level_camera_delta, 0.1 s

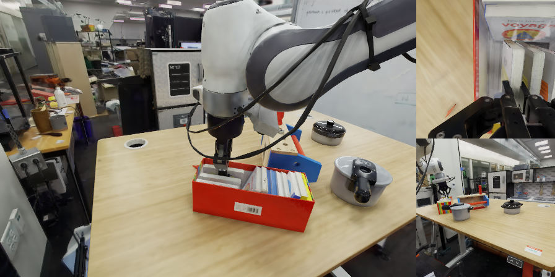R 46 292 412, 5 99 13, -22 14 -97, 13. Camera 392, 1 45 89, 100 -2 0

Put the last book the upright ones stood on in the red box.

R493509492500501502487
